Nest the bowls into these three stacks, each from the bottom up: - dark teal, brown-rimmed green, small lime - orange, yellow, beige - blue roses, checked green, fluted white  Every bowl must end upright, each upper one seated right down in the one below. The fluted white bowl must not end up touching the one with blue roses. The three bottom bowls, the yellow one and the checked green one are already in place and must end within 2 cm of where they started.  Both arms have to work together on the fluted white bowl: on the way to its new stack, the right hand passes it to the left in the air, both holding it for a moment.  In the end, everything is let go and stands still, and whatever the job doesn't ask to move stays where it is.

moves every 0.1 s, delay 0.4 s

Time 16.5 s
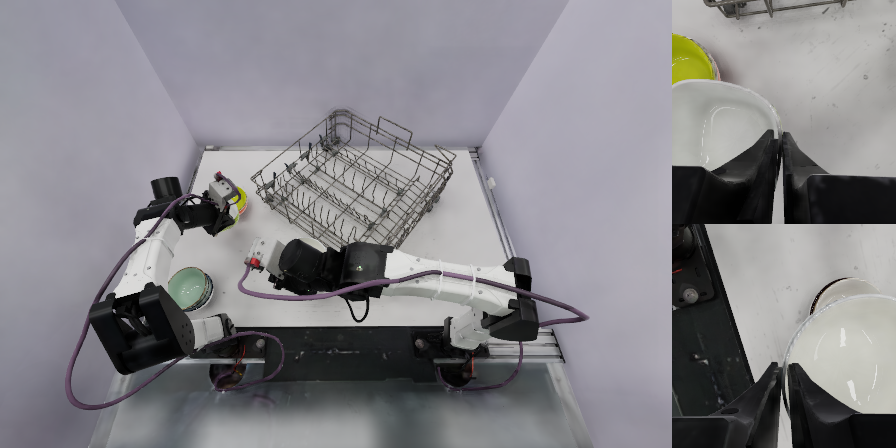C559 R475651308434569529532491594004 L430672362551563559570510429003

R539463488501508501497 L515519476500504507499
R544461486501509501497 L521528470499504507499
R536466489501507501497 L514519479500502506499
R542468492501508501497 L511517485501500506499
R547471496501510500497 L512517489502499506499
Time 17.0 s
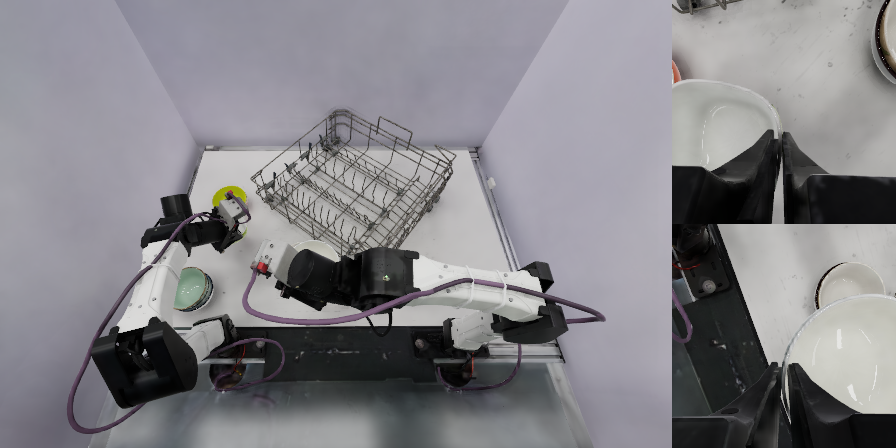C559 R482642302436569533538492592004 L438678350554564554563511423003

R553472495501510500497 L517525484501500506499
R558472497501510501497 L514525485501499506499
R562473502501511501497 L508523493502497505499
R564477506501511500497 L504522499503496505499
R560483508502510499497 L500520503503496504499
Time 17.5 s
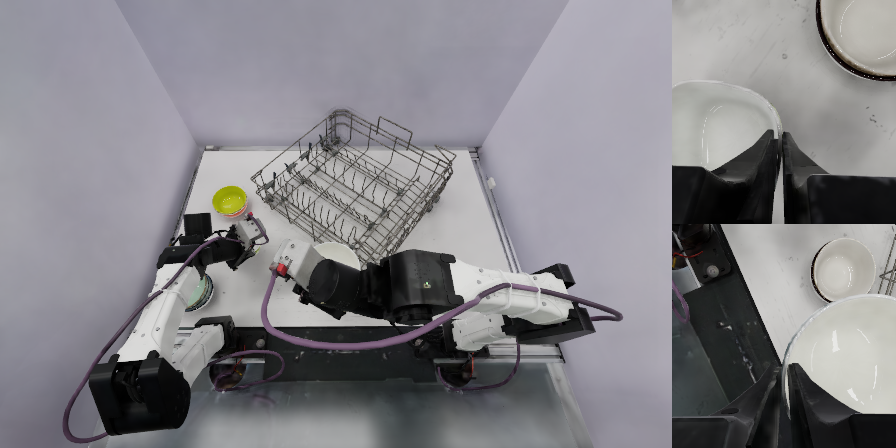C559 R492633296437569537544492589004 L448686339556568548556512418003

R554489509502509499497 L497515505504495504499
R547494509502508498497 L495509509505495503499
R540498509502507497497 L495507509505496503499
R534502509502506496497 L495506508504497503499
R529504509502505495497 L495507507503497503499
